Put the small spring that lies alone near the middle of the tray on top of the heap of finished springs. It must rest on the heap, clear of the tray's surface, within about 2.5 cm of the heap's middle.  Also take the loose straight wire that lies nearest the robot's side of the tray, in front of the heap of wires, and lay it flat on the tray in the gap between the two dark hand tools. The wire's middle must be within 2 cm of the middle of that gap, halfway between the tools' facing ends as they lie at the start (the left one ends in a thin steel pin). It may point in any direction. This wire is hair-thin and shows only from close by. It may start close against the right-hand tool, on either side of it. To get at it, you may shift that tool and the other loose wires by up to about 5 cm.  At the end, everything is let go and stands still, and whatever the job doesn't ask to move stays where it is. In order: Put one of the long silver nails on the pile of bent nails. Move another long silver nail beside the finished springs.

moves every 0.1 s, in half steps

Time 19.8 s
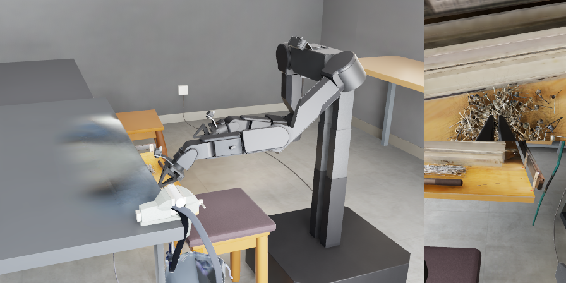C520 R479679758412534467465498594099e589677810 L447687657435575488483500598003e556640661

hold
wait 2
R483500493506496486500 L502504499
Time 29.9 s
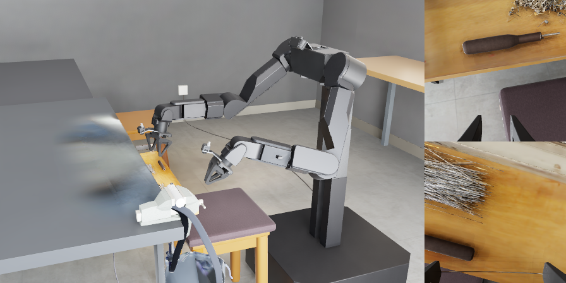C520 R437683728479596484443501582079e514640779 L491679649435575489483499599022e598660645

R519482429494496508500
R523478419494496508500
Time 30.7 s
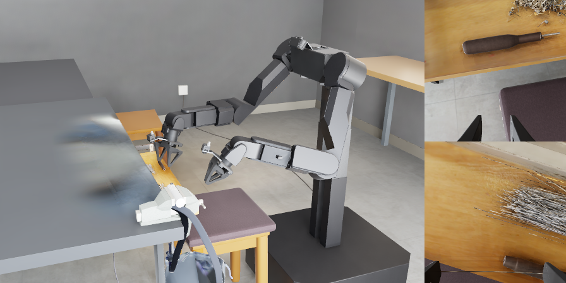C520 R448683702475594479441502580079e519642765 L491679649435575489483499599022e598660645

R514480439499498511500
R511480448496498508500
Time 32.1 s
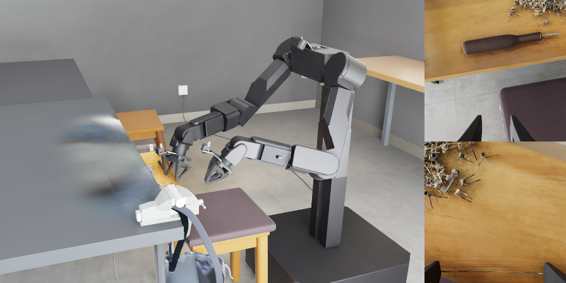C520 R457691683471592475439502579079e520639756 L491679649435575489483499599022e598660645

R480490504502498508500
R478484505
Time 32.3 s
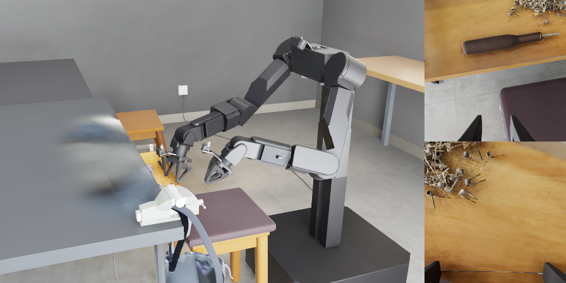C520 R457691683470592475438501578079e520638756 L491679649435575489483499599022e598660645

R480484504
R482482504
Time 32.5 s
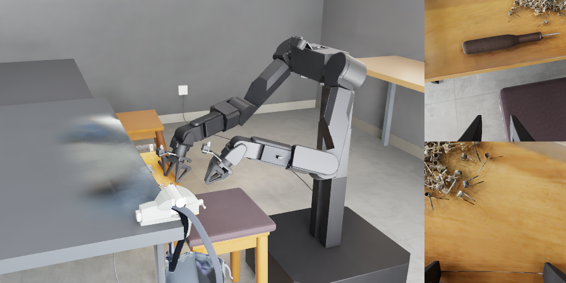C520 R456691683470592475438501579079e520638756 L491679649435575489483499599022e598660645

R483482505
R483482505
R483482505
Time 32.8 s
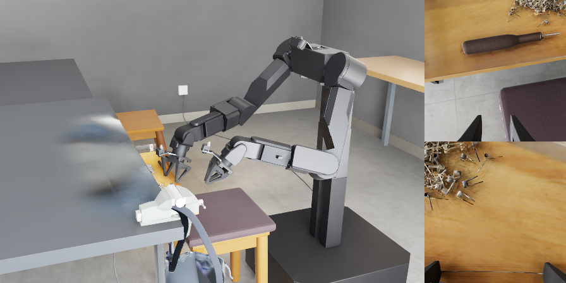C520 R456691683470592475438501579079e520638756 L491679649435575489483499599022e598660645

R486482502
R488486502
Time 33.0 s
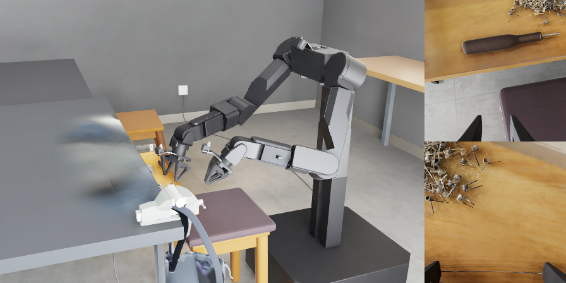C520 R455690683469592475438501579079e519638756 L491679649435575489483499599022e598660645

R491492505
R494496506
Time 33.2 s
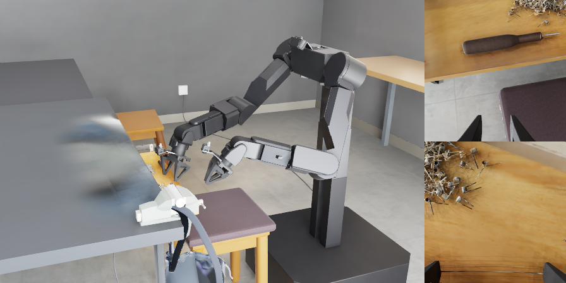C520 R455690683469592475438501579079e519637756 L491679649435575489483499599022e598660645

R495496504
R496496501
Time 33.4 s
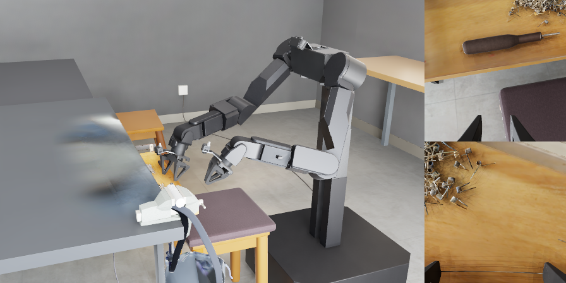C520 R454690684469592475439500579079e519637756 L491679649435575489483499599022e598660645

R499496498
hold
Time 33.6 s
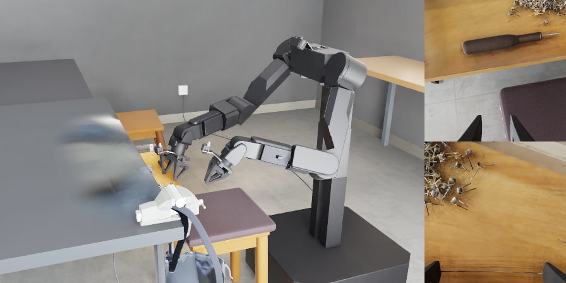C520 R454690684468591475438500579079e519637756 L491679649435575489483499599022e598660645

hold
hold
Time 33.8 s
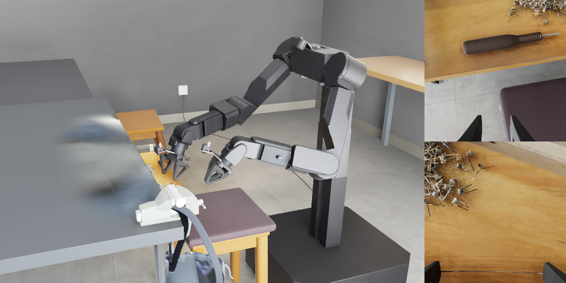C520 R454689684468591475438500579079e519637756 L491679649435575489483499599022e598660645

hold
R500506500
R500510500
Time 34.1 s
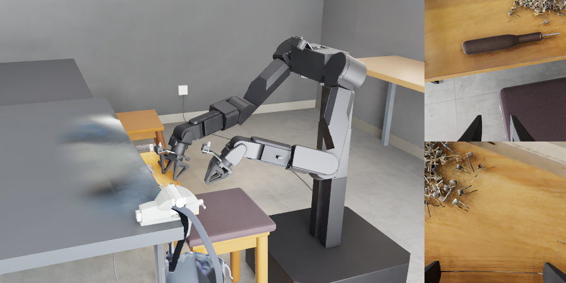C520 R454689683468591475438500579079e519637756 L491679649435575489483499599022e598660645

R500514500
R502518499
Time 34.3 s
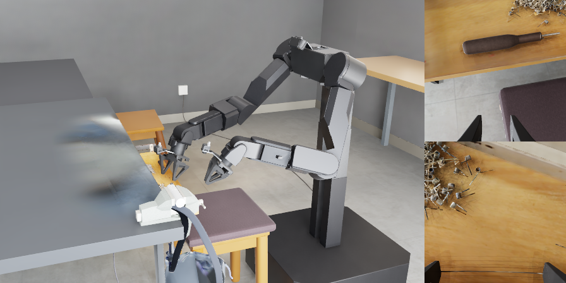C520 R453690684467591474439500579079e519637756 L491679649435575489483499599022e598660645

R506516500503500497515
R510512497501500497515
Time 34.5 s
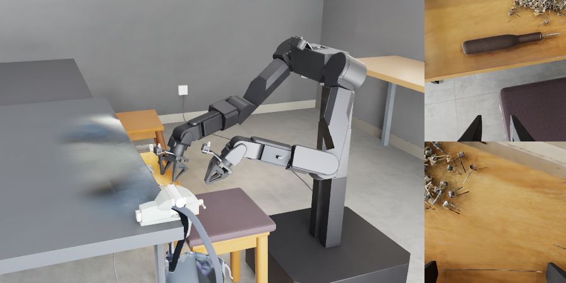C520 R453691684467591475439500579087e519637756 L491679649435575489483499599022e598660645

R508506493499500498509
R508506493
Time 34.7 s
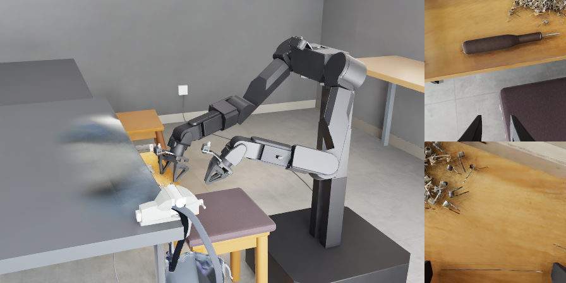C520 R453691684467591475439500579092e519637756 L491679649435575489483499599022e598660645

R510506493
R509506495
R507496496
R506486498
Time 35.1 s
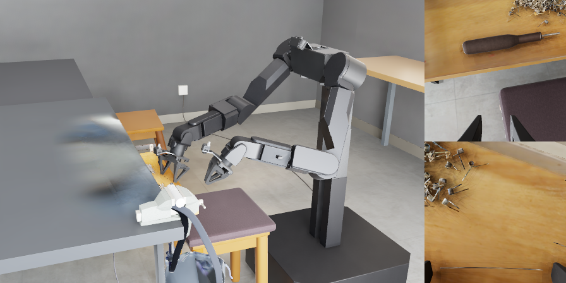C520 R454691685468592476439500579092e519637756 L491679649435575489483499599022e598660645

R509468501e495504518
R513452500e496510527
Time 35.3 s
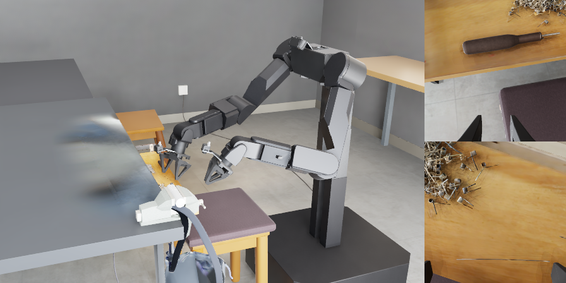C520 R456687683470592475439502579092e518637757 L491679649435575489483499599022e598660645

R517456520502496506500
R529468531
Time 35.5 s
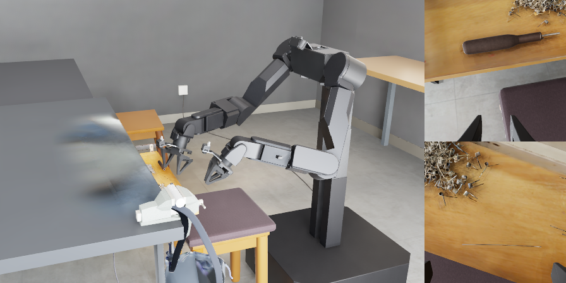C520 R458683685470592476439501579092e519639760 L491679649435575489483499599022e598660645

R529476526
R526476517
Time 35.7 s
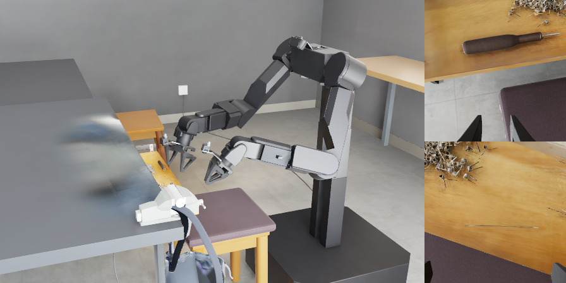C520 R461681688470592476439501579092e520643763 L491679649435575489483499599022e598660645

R513480508
R504492505e497502516
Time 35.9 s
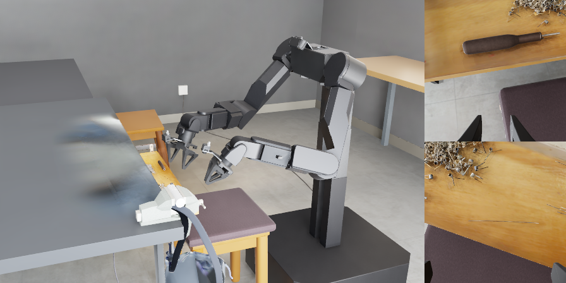C520 R462679687469592474438501579092e520644765 L491679649435575489483499599022e598660645

R500504506e495498512
R495504510
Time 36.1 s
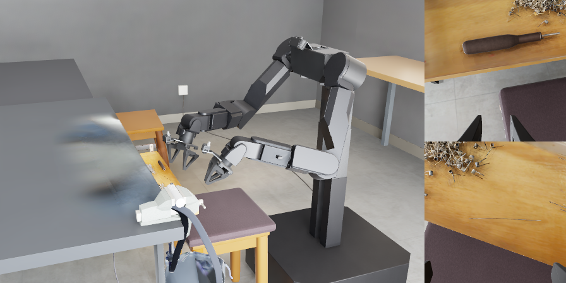C520 R462680688470592475438501578092e520644765 L491679649435575489483499599022e598660645

R496502508
R497502509
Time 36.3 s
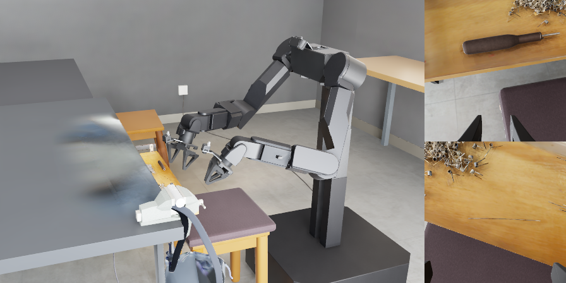C520 R462680688469592475438501578092e520644765 L491679649435575489483499599022e598660645

R496500508
R497498503
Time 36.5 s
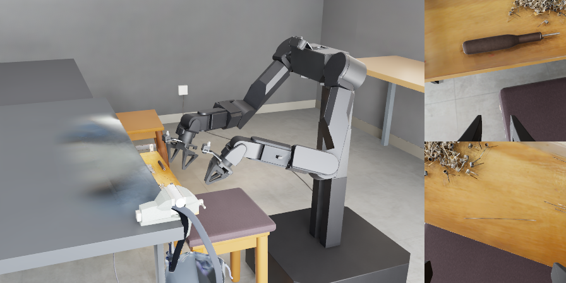C520 R462680689469592475438500579092e520644766 L491679649435575489483499599022e598660645

hold
hold
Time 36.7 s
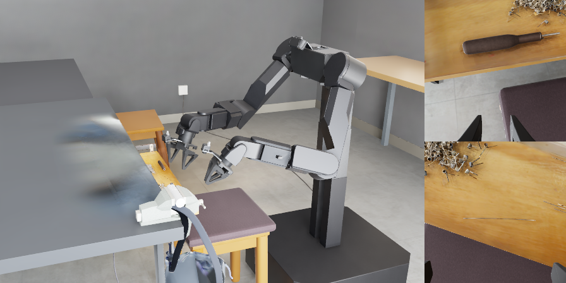C520 R462680689469592475438500579092e520644766 L491679649435575489483499599022e598660645

hold
hold
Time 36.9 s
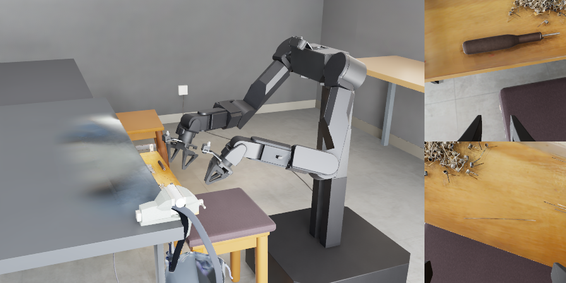C520 R462679689469592475438500579092e520644766 L491679649435575489483499599022e598660645

hold
hold
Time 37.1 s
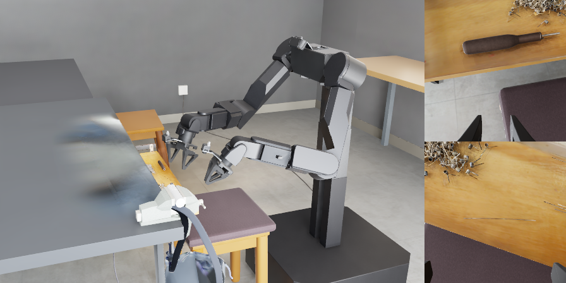C520 R462679689469592475438500579092e520644766 L491679649435575489483499599022e598660645

hold
hold
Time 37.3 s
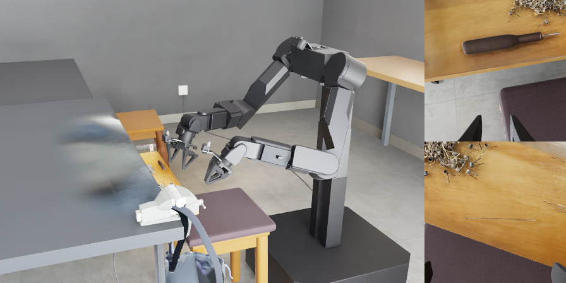C520 R462679689469592475438500579092e520644766 L491679649435575489483499599022e598660645

hold
hold
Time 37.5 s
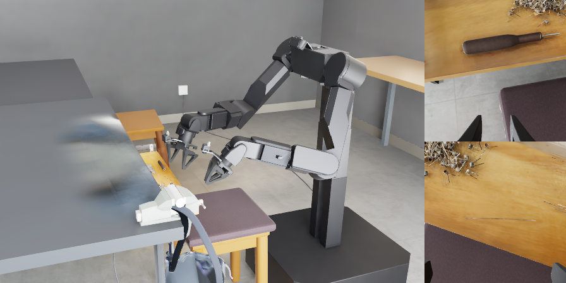C520 R462679689469592475438500579092e520644766 L491679649435575489483499599022e598660645

hold
hold
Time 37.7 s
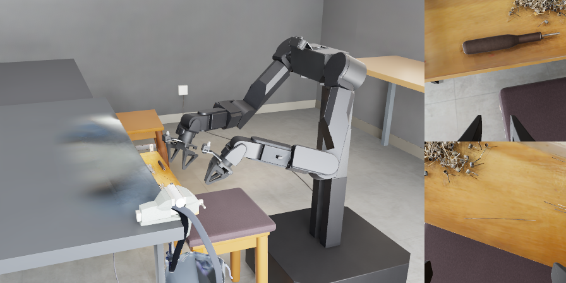C520 R462679689469592475438500579092e520644766 L491679649435575489483499599022e598660645

done
